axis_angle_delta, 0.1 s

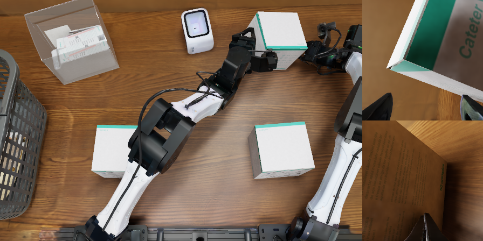R 568 -306 42, 50 76 -41, 20 -56 -80, 0. L 556 -155 124, 88 -42 -22, -30 -12 -95, 61. Camera 30 24 915, 33 3 -94, -1 -100 -4

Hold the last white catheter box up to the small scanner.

right position: -0.2 2.3 0.5; rotation: 0.67 -0.34 0.66 5.1
left position: -1.7 -1.0 -3.9; rotation: 0.40 0.75 -0.52 6.1; gripper: 6.2
